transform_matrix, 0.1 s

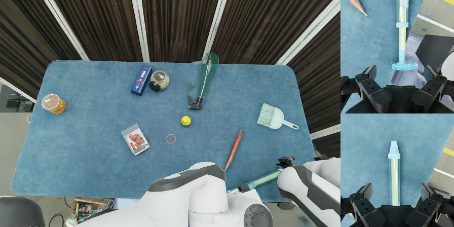R 306 -470 106, 1 0 -100, -91 -42 0, 85. L 191 -205 110, 2 1 -100, -91 -42 -2, 85. Camera 243 -11 870, 35 2 -94, 10 -100 1
right matrix: 0.418 -0.908 0.006 0.306 -0.908 -0.418 -0.002 -0.470 0.004 -0.004 -1.000 0.106; gripper: 0.085
left matrix: 0.419 -0.908 0.019 0.191 -0.908 -0.419 0.007 -0.205 0.002 -0.020 -1.000 0.110; gripper: 0.085

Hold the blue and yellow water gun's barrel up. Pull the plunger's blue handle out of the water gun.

right matrix: 0.423 -0.906 -0.005 0.309 -0.906 -0.423 0.003 -0.473 -0.005 0.003 -1.000 0.094
left matrix: 0.428 -0.904 -0.004 0.187 -0.904 -0.428 0.004 -0.214 -0.006 0.001 -1.000 0.096
